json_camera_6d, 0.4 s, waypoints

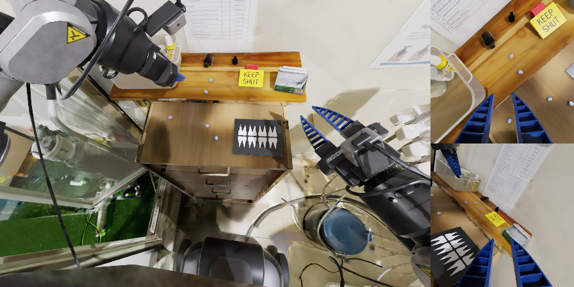R 203 -57 385, -45 -73 52, 71 -64 -29, 25. L -99 -178 470, 37 -6 93, 71 66 -24, 28. Camera 444, -9 -40 -91
{"right": {"position": [0.203, -0.057, 0.385], "rotation": [-0.544, -0.237, -0.805, 0.711, -0.640, -0.291], "gripper": 0.025}, "left": {"position": [-0.099, -0.178, 0.470], "rotation": [0.597, -0.749, -0.287, 0.712, 0.660, -0.239], "gripper": 0.028}}

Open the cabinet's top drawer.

{"right": {"position": [0.158, 0.042, 0.401], "rotation": [-0.653, 0.057, -0.755, 0.409, -0.812, -0.415], "gripper": 0.024}, "left": {"position": [-0.086, -0.110, 0.473], "rotation": [0.830, -0.535, -0.158, 0.462, 0.819, -0.341], "gripper": 0.028}}
